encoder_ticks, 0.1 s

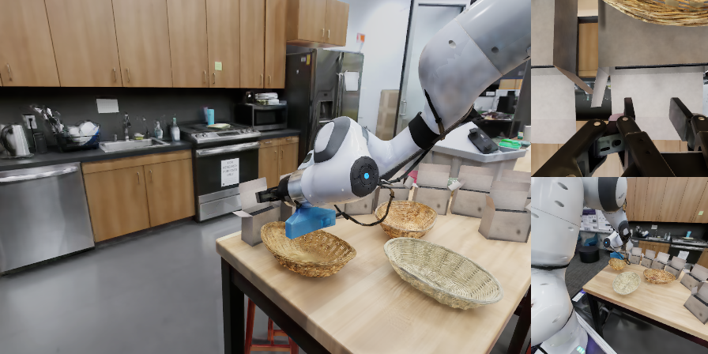R joints -19 22 32 -112 -151 158 145, 725 161 129, 90 8 -42, -8 100 1, 38. Camera 77 516 423, 84 -45 -31, -47 -88 1
1837,2301,2416,774,328,3843,3703,38

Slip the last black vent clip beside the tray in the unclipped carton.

1800,2167,2433,712,361,3920,3725,80
